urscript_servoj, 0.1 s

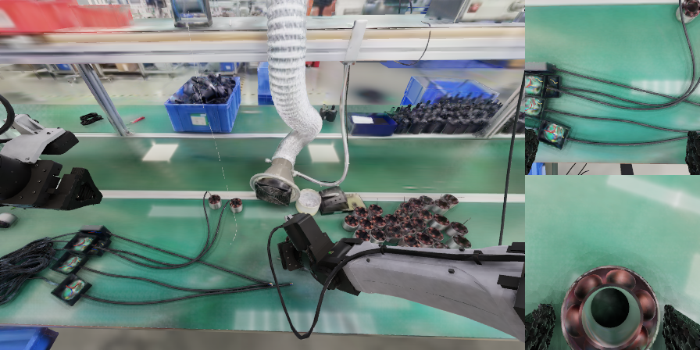R joints 41 100 46 -2 13 18, 323 -89 16, 56 17 -81, 31 -95 2, 69. L joints 11 77 98 -85 5 12, 271 352 299, 44 0 -90, -2 -100 -1, 94. Camera 51 -4 561, 73 2 -68, 2 -100 -1
servoj([0.7078, 1.7455, 0.7986, -0.0343, 0.2293, 0.3111]) # right
rq_move(68) # right
servoj([0.1981, 1.3464, 1.7089, -1.4819, 0.0897, 0.2018]) # left
rq_move(0) # left

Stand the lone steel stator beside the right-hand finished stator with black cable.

servoj([0.6966, 1.7521, 0.8023, -0.0070, 0.2162, 0.2961]) # right
rq_move(80) # right
